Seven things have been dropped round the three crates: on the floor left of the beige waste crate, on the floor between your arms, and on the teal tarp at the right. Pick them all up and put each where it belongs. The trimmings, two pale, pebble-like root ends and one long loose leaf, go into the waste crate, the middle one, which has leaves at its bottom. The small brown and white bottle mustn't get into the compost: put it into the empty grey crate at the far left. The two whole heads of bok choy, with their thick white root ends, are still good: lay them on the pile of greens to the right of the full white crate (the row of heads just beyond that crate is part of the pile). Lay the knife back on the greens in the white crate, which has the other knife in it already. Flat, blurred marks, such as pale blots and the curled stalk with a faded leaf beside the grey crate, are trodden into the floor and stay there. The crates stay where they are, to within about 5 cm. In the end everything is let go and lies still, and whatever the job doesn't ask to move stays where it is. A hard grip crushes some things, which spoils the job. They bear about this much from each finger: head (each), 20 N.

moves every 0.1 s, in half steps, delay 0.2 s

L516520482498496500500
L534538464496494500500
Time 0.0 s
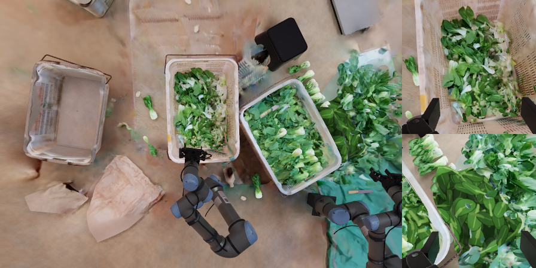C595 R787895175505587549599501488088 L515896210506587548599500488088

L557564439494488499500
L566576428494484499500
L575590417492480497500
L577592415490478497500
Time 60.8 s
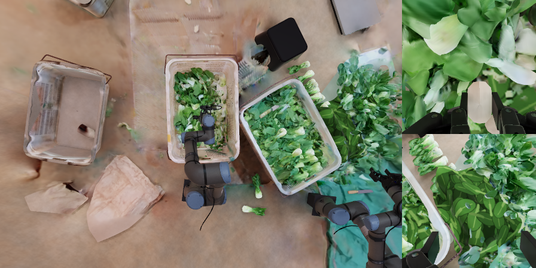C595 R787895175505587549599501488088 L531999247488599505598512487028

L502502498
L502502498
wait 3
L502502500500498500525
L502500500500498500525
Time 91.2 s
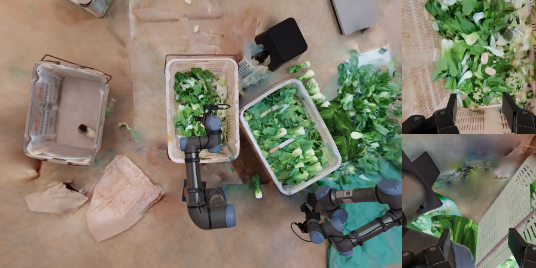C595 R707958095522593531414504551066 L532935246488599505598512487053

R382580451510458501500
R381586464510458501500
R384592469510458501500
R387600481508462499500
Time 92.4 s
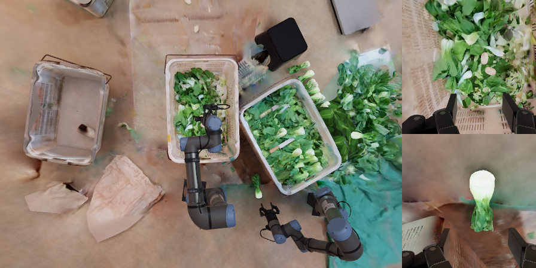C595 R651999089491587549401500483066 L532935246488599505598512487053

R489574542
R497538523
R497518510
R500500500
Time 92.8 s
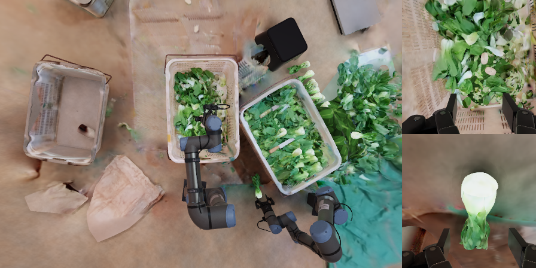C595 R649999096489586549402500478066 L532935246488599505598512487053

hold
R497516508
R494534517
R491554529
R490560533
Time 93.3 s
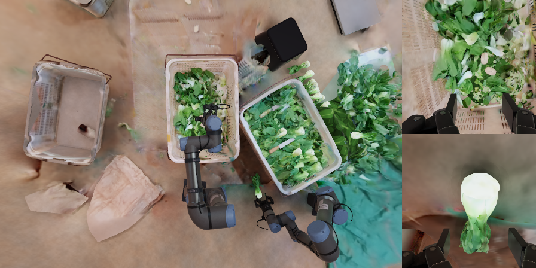C595 R648999098489586549402500478066 L532935246488599505598512487053

R492558533
R493552529
R496538521
R496528517
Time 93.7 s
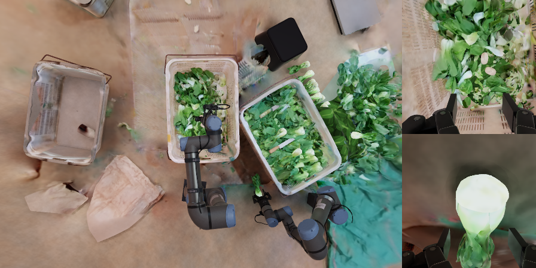C595 R647999103489586549402500478066 L532935246488599505598512487053

R499514508
R500508504
R500502500
hold
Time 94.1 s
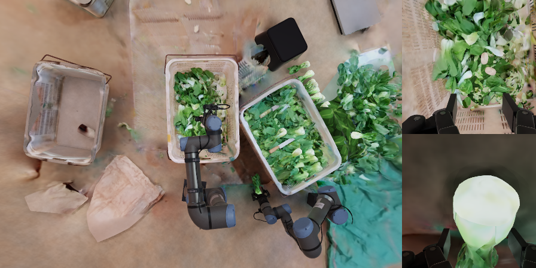C595 R646999105489586549402500478066 L532935246488599505598512487053

R500502502500500500470
R500502502500500500470
R500502500500500500471
R500500500500500498488
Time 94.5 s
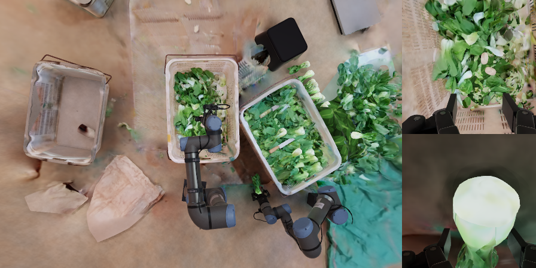C595 R646999105489586549402500478048 L532935246488599505598512487053

R503486492
R504470483
R506442469
R507428459
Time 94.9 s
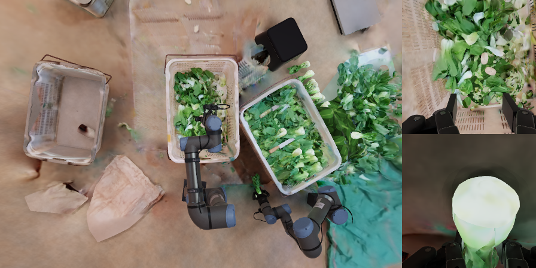C595 R647999104490586549402501478036 L532935246488599505598512487053

R509422455
R509428457
R505456473
R501480488
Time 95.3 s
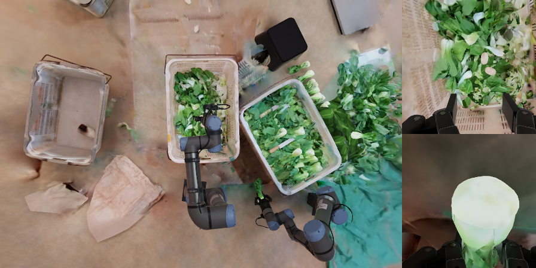C595 R648999097490586549402501478036 L532935246488599505598512487053

hold
hold
R501468492
R502436486
R499392476
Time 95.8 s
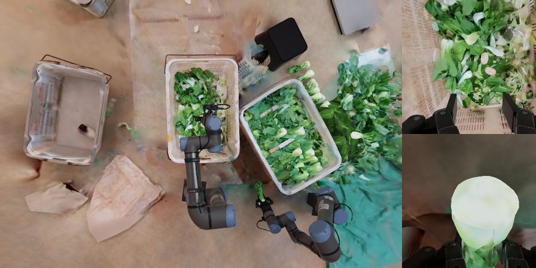C595 R648999096490586549402501478036 L532935246488599505598512487053

R497374476502500502500
R489354477
R488350483502500504500
R489346491502500504500
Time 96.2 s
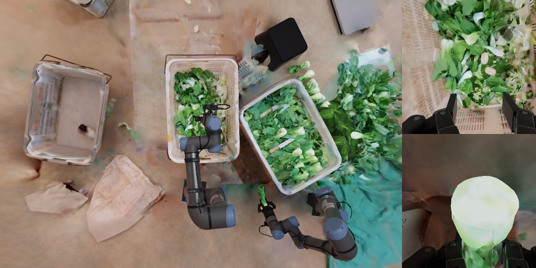C595 R648999092489586550402501478036 L532935246488599505598512487053

R492346497505500505500
R495346507505500505500
R500348514505500505500
R513352529504500504500
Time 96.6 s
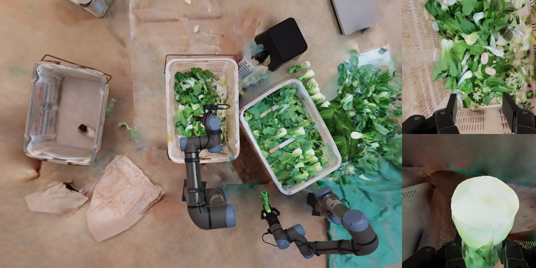C595 R647977091487584552402499478036 L532935246488599505598512487053

R525356541506500503500
R549374561507502505500
R567390573507504505500
R591420586505514505500
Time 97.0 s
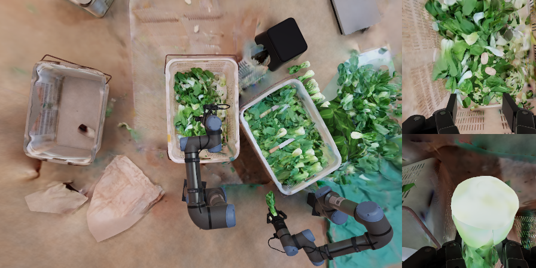C595 R651952098486582555402498478036 L532935246488599505598512487053

R601440593505520505500
R612466598503526508500
R616476597503528508500
R620488595503530508500
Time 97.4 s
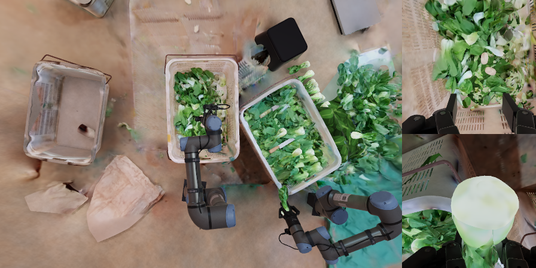C595 R669939114489580559401494488036 L532935246488599505598512487053

R620492595503530506500
R620500595501532506500
R622504595499534506500
R623508590499536506500
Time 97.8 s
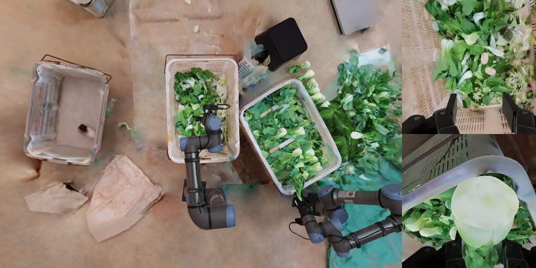C595 R691937132497579561401491508036 L532935246488599505598512487053

R623510590499536506500
R623510590497536506500
R623508590497538506500
R623506590495538505500
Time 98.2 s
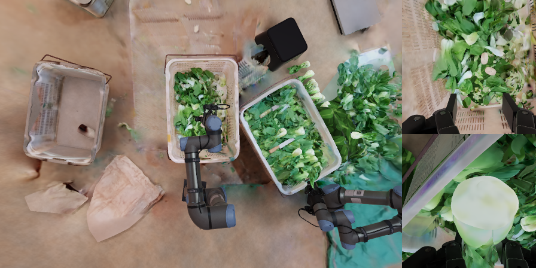C595 R713939148508580560406487530036 L532935246488599505598512487053

R623504588495538505500
R625500588494538503500
R627498586494540503500
R627496586492540501500
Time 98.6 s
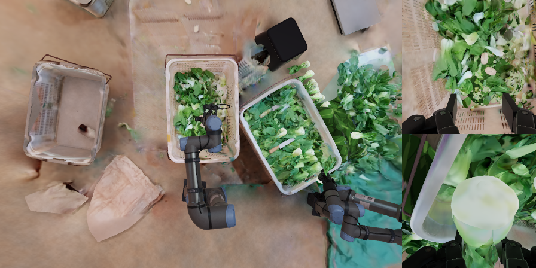C595 R735940165519582554416485552036 L532935246488599505598512487053

R625492586492538503500
R623494586492538501500
R623498588492538501500
R621512591492538499500
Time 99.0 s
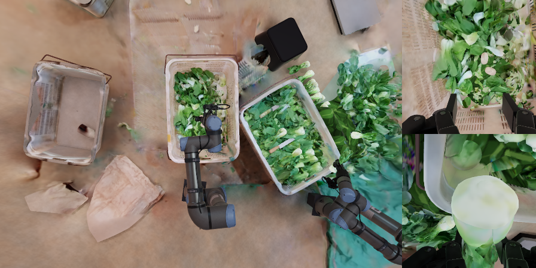C595 R758939180531585544432487572036 L532935246488599505598512487053

R619522591492538499500
R615540589492538499500
R611550588492536499500
R605566586494534499500
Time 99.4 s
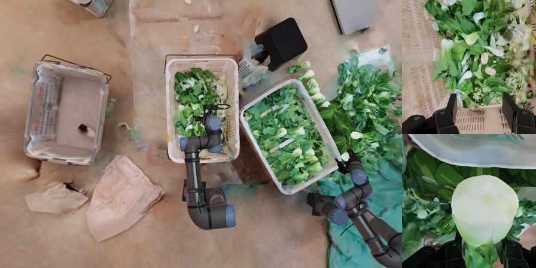C595 R780942197540586530451492587036 L532935246488599505598512487053

R601572585494534499500
R594582584494534499500
R592584584494532499500
R590590582496530498500
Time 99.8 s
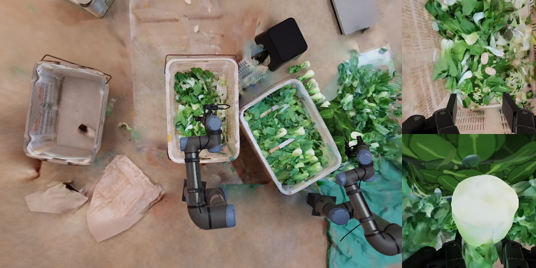C595 R799955212546587517472497596036 L532935246488599505598512487053

R590592582498528498500
R586596579498526498500
R584598579498522498500
R570596566498514498500
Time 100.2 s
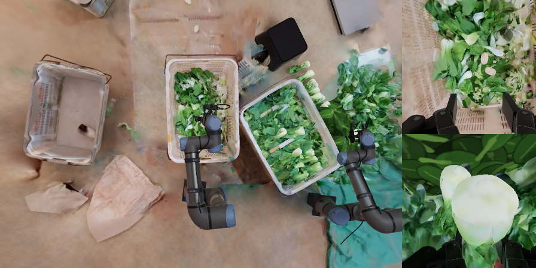C595 R815972227549587506489499599036 L532935246488599505598512487053

R559592556
R532576529
R514564513
R500536500
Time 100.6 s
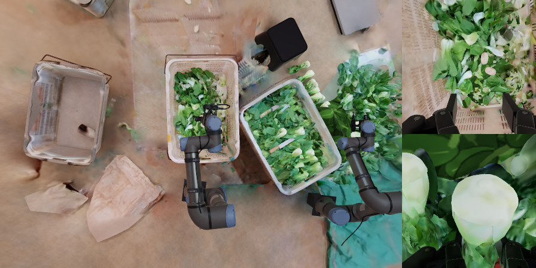C595 R826989238550587502495500600036 L532935246488599505598512487053

R500516500
hold
hold
R500500500500500500530
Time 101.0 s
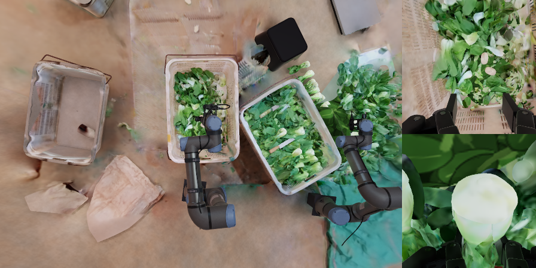C595 R826993238550587502495500600036 L532935246488599505598512487053

R500498500500500500530
R500498500500500500529
R500498500500500500515
hold
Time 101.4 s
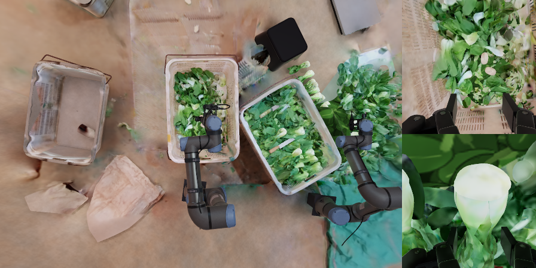C595 R826993238550587502495501600065 L532935246488599505598512487053

hold
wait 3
R500474500
R500448500
R504410500
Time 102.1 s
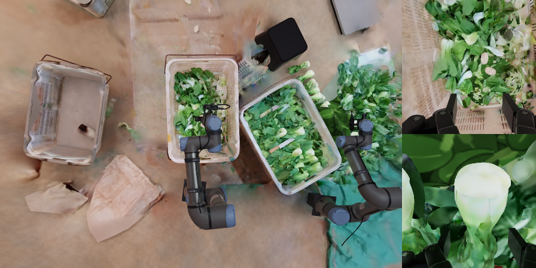C595 R826992238550587502495500600066 L532935246488599505598512487053

R509396495
R511378495
R511374495500500498500
R502368500
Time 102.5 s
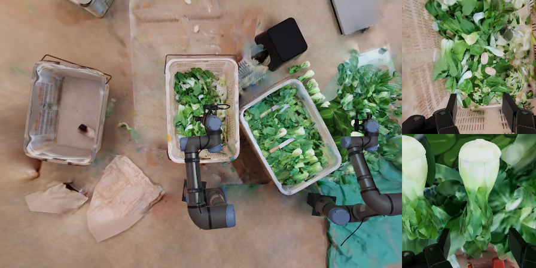C595 R827974237550587502495500600066 L532935246488599505598512487053

R496370500
R489382505
R489396507
R493466505
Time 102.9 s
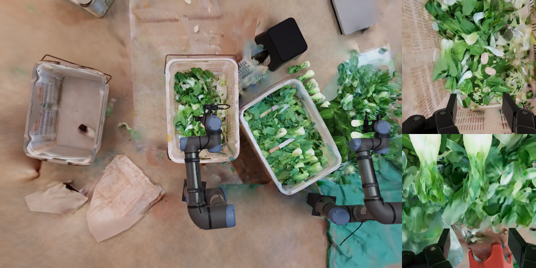C595 R827950237551586502495501600066 L532935246488599505598512487053

R496528502
R498548500
R498524500
R498504498
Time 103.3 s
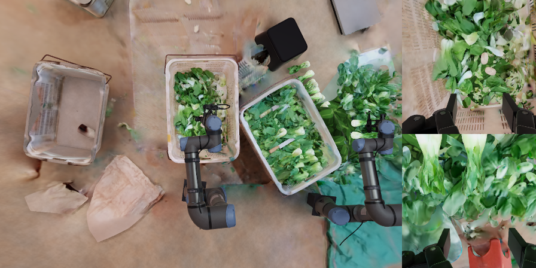C595 R826949238551586502495500600066 L532935246488599505598512487053

R500504498
R500504498
hold
hold
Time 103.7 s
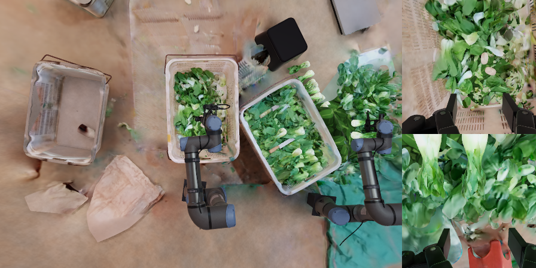C595 R826949238551586502495500600066 L532935246488599505598512487053

hold
hold
hold
hold
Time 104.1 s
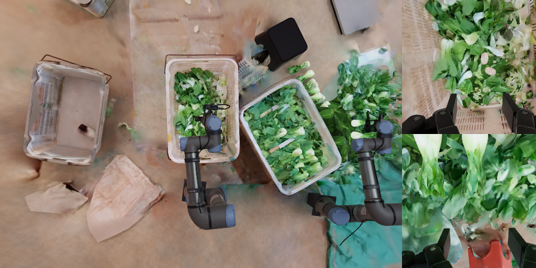C595 R826949238551586502495500600066 L532935246488599505598512487053

hold
hold
hold
hold
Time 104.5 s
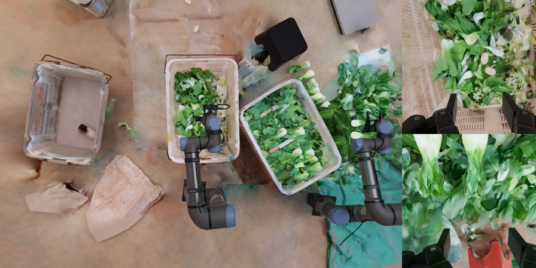C595 R826949238551586502495500600066 L532935246488599505598512487053

done
